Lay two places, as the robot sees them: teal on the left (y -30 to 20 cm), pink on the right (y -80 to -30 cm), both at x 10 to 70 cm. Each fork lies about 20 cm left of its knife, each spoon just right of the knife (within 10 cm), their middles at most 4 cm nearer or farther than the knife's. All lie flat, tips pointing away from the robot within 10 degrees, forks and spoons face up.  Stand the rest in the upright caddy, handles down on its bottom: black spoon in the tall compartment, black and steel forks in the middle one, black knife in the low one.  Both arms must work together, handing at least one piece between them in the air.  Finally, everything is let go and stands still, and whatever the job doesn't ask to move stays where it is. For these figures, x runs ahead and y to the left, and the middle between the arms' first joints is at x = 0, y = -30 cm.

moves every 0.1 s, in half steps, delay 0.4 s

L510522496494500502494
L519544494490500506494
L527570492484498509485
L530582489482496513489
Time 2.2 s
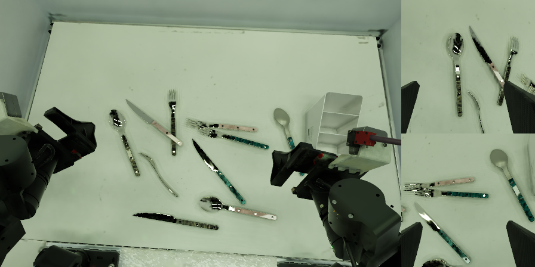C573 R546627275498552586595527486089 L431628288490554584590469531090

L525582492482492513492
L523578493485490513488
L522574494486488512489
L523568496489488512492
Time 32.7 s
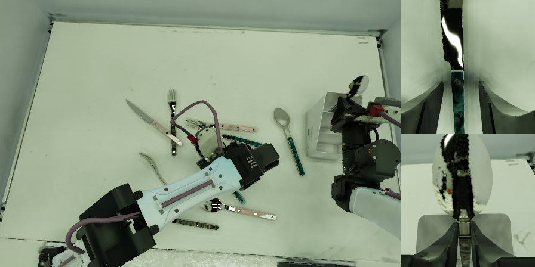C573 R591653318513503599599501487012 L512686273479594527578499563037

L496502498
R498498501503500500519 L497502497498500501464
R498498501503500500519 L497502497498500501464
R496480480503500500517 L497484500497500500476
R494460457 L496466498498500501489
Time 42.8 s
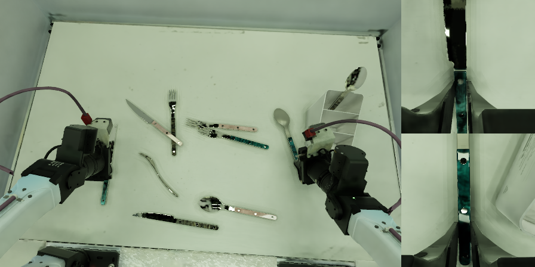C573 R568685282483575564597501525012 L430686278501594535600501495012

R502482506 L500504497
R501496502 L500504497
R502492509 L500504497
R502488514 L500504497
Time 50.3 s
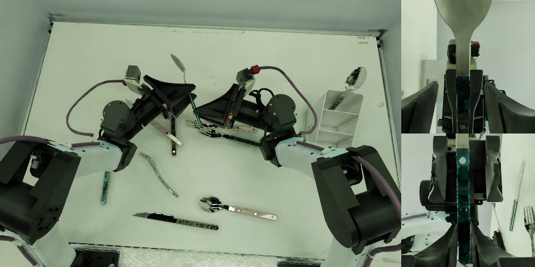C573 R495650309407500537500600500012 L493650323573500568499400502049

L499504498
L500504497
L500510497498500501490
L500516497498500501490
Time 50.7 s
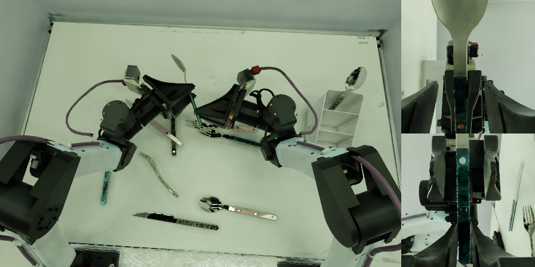C573 R495650309407500537500600499012 L492650323573500569499400502049

L500516497498500501460
L500512497498500501461
L500504497501500502471
R498494501 L500508497498500501489
R498494501 L500508497498500501489
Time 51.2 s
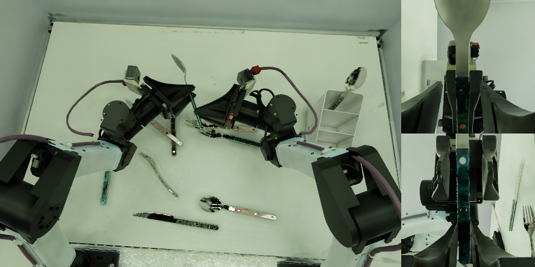C573 R495650309407500537500600499012 L492651323573501569499400502035

R498494501 L500508497498500501489
R498494501503500500519 L500506497
R500494500503500500519 L500506497
R500494500503500500517 L500506497
R500496500
L501492502
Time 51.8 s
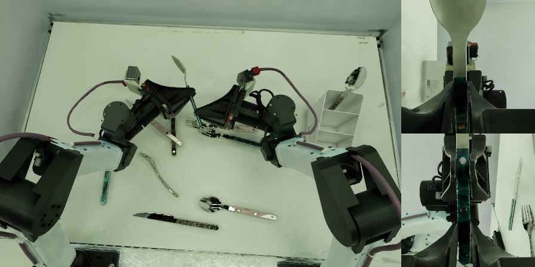C573 R495651309407501537500600498012 L492651323573500569498400501012

L501492502
L501492502
R525500489 L474494491
R551502479 L449496481
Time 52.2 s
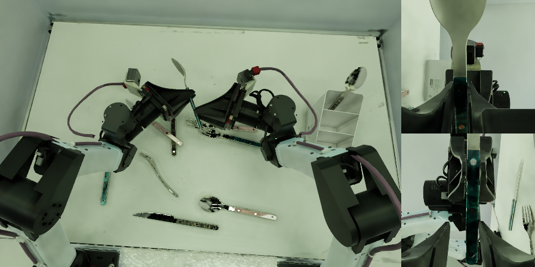C573 R495651309407500537500600499030 L492653323572502569499400503012

R563506474512496492500 L434502467502504517490
R561498476526490485500 L436494460504508531490
R545494476541482477500 L451478453509514543490
R535504470544476472500 L464482447508518552490
R530520468540476467500 L464512438499520557490
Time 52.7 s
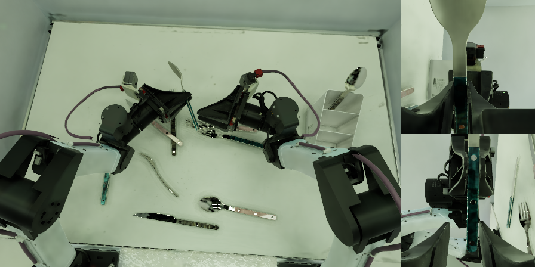C573 R499653308407502538501600497030 L488657322571505570501400507012

R533530471539476466500 L459544435490518562490
R534532472538476464505 L453560432486516563490
R534528475541476464505 L452562430483514563490
R536524477542476466505 L449558430486514563490
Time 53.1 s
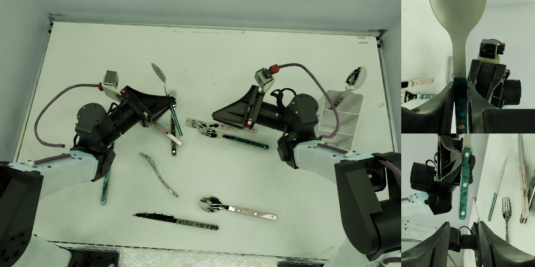C573 R507652306406503534509598517030 L479653317570515569519402502012

R536524477542474466500 L446554430486512563490
R537526473539474466500 L442552434487512564490
R537528473539474466500 L440546438489510563490
R538526467538474467500 L441540442489510563490
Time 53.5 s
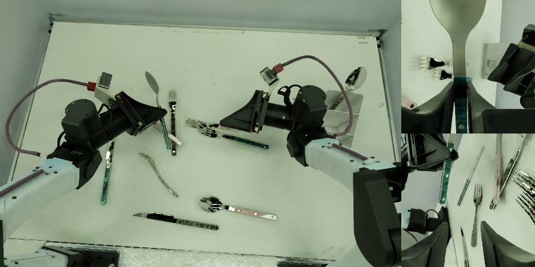C573 R512656304405513528523590537034 L473657310567536565546411502012

R538526464538474467500 L443530444492510563490
R539524466538476467500 L445522447493512562490
R539522468539476466500 L448514450496512562490
R540520473539478466505 L446514451496512562490
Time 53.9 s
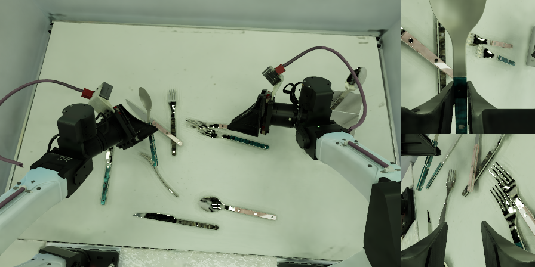C573 R518659303406524523533574559035 L465664301556558559570428504012

R541520474540478467505 L444514451496510562490
R543520476539478466505 L441514454496510562490
R543520476539478466500 L442512455496510562490
R541522474539478466500 L444520461496508559490
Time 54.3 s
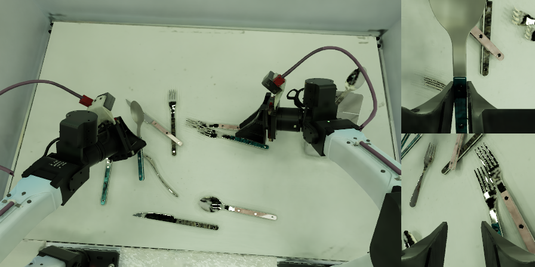C573 R523663300408534519536554576036 L457670292539574554588452503012

R540522473539480466500 L450528464496508556490
R532518472524484476500 L460520476497504542490
R528522468516488478500 L467530481495500528490
R522522470510490484500 L472540480495498518490
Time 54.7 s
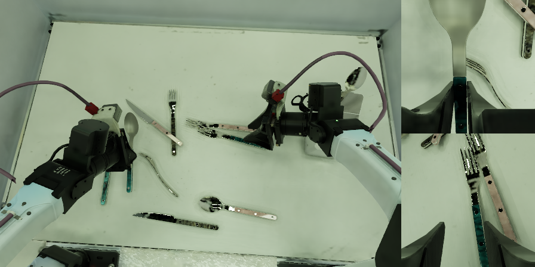C573 R529666299412544520535530589041 L450674285520584551598478498012

R520524469505492485500 L476548479492498512490
R518520469505492488500 L483542483497500508490
R515516471502494490500 L489530494
R512514471499496493500 L496518498
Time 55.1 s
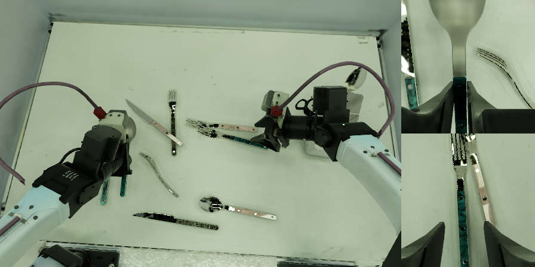C573 R533667299417551523531507595041 L446676283507586551600495494012

R506512473493496495500 L497518500
R504510475490498498500 L497520500
R503508476489500499500 L496524498
R503508476487500501500 L495526497
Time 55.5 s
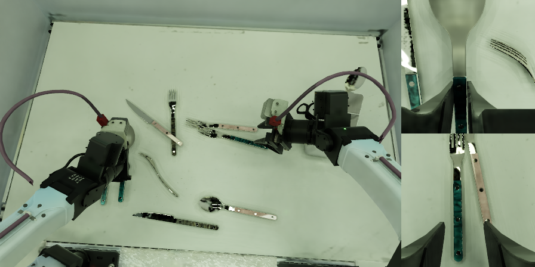C573 R535669298420554524528498596041 L444682280504587549600499494012

R501506477490500501500 L495520497
R501506480493500501500 L496512498
R499502487 L496508498
R499500493 L495506497
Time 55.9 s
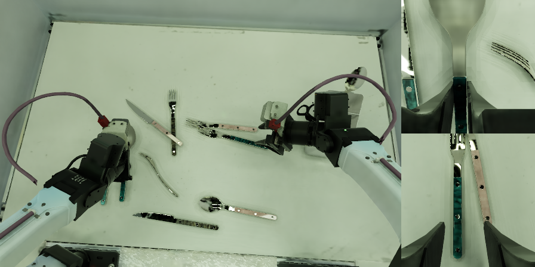C573 R536669297420555524526497596041 L444684281504587550600499494012

L495506494
L495506494
L495506494
L496506495
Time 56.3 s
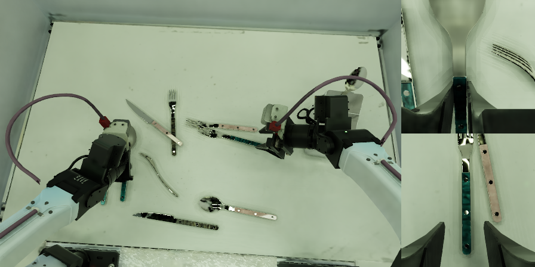C573 R536670295420557522527500596041 L444685281504586550600498494012

L498504494
L499504496
L499504496
L497504497
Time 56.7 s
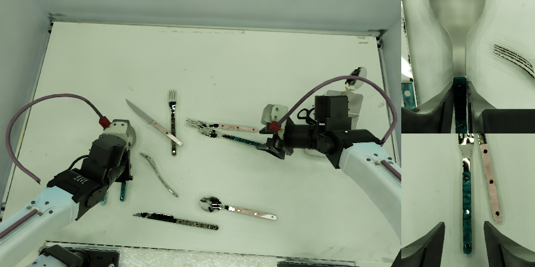C573 R536670294420557522527501596041 L444685281504586550600499494012

L496504495
L496504495
L497504497
L497504497
L497504497
L499504496
L499504496
R498516504 L497504497
R501532507 L496504495
R502548506500500500495 L497502497
R502556506499500498495 L499504496
R501552504 L499504496
R501546504 L497504497
R501540507 L497504497
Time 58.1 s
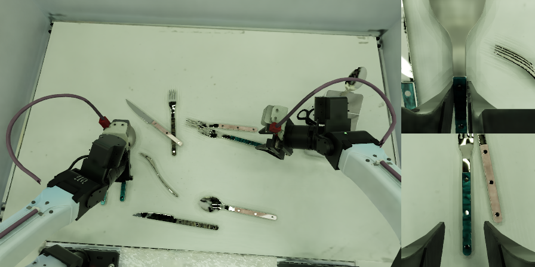C573 R536671295420556522527499596041 L444686281503586550600499494012

R501540504 L496504495
R501542502 L499504496
R500540500 L499502496
R501536502 L499502496
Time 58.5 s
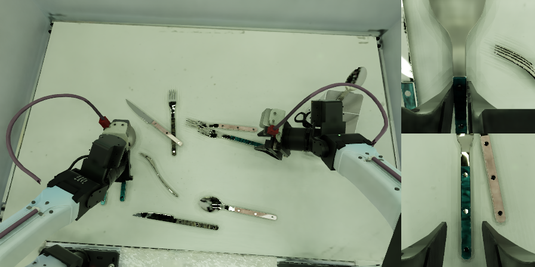C573 R537676295420556522527499596037 L444686281503586550600499494012

R501536502 L499502496
R500536500 L499502496
R500532500 L499504496
R502526499 L497504497
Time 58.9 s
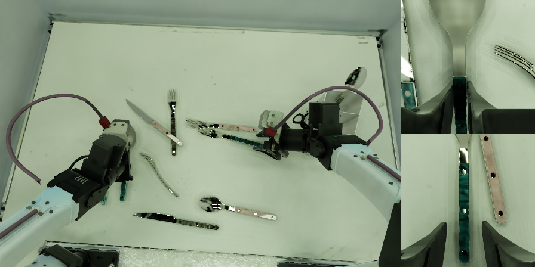C573 R537680295420556523527499596037 L444686281503586550600499494012

R502522499 L497504497
R500520497 L497502497
R500520497 L499502496
R500520497 L499504496
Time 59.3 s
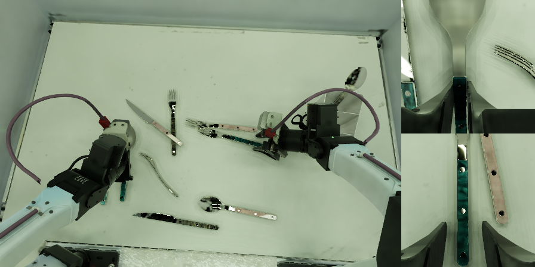C573 R537682296420555523527498596037 L444686281503586550600499494012

R502518496 L499504496
R500512497 L497502497
R500506500 L497504497
L497504497
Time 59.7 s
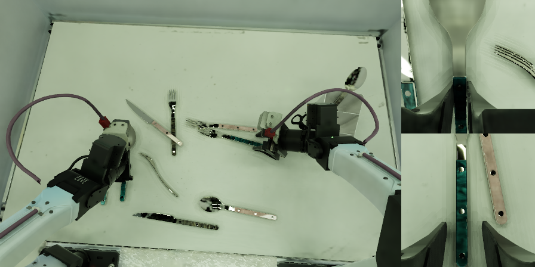C573 R537682296420555523527499596037 L444686281503586550600499494012

L499502496
L499502496
L499504496
R501502502499500498464 L499504496
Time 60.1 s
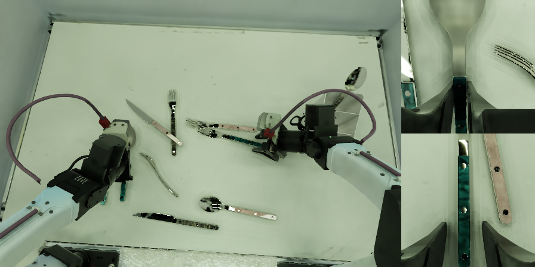C573 R537684295420556522526500596037 L444686281503586550600499494012

R503502500499502498464 L499502496
R501500502499502498477 L499504496
R501500502500500500489 L497504497
R501500502500500500489 L497504497
R501500502500502500489 L497502497
R501482502 L499502496
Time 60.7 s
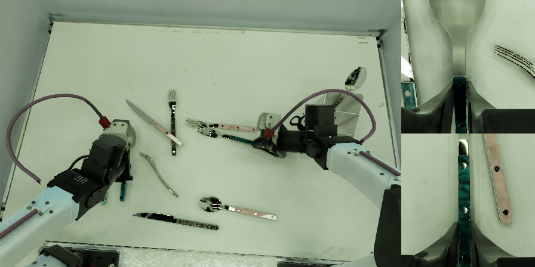C573 R537684295420556522526500596012 L444686281503586550600499494012

R500464500 L499502496
R503434500 L499504496
R500406500 L499504496
R500410506 L499502496
R497428508 L499502496
R497460500 L497504497
R496478495 L497504497
R497478500 L497502497
